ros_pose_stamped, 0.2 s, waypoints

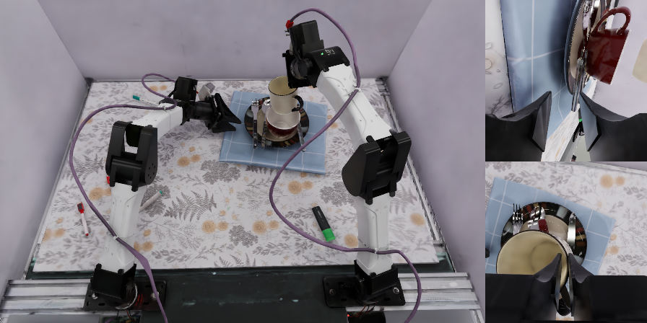R 549 -158 204, 72 0 -69, 10 -99 10, 8. L 519 24 46, 25 -85 -47, 7 -47 88, 35. Camera -101 15 831, 52 -2 -86, -2 -100 1
right_pose: {position: {x: 0.5489, y: -0.1578, z: 0.2039}, orientation: {x: 0.917, y: 0.067, z: 0.391, w: 0.028}}
right_gripper: {position: 0.0078}
left_pose: {position: {x: 0.5195, y: 0.0243, z: 0.0464}, orientation: {x: 0.852, y: 0.096, z: 0.089, w: 0.507}}
left_gripper: {position: 0.0353}

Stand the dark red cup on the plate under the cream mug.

right_pose: {position: {x: 0.5466, y: -0.1585, z: 0.1859}, orientation: {x: 0.918, y: 0.068, z: 0.390, w: 0.028}}
right_gripper: {position: 0.0000}
left_pose: {position: {x: 0.5192, y: 0.0236, z: 0.0459}, orientation: {x: 0.854, y: 0.094, z: 0.088, w: 0.505}}
left_gripper: {position: 0.0359}
